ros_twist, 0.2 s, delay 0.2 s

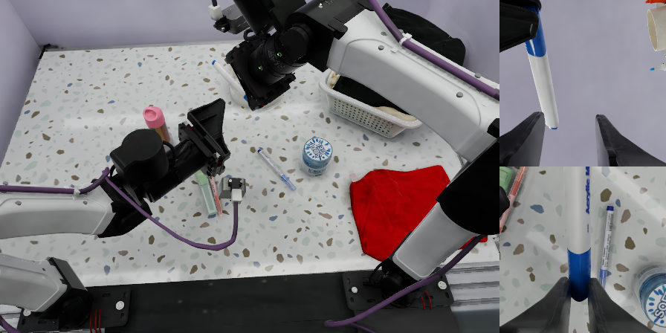R 298 -50 237, 46 36 -81, 63 -78 1, 12. L 290 14 216, 65 -76 -6, 14 19 -97, 30. Camera -136 -21 718, 52 -2 -85, -6 -100 -1

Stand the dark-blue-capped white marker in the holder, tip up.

right_twist: {linear: {x: 0.000, y: 0.000, z: -0.002}, angular: {x: -0.01, y: -0.01, z: 0.01}}
right_gripper: {position: 0.000}
left_twist: {linear: {x: -0.002, y: 0.005, z: -0.008}, angular: {x: 0.00, y: 0.00, z: 0.00}}
left_gripper: {position: 0.031}
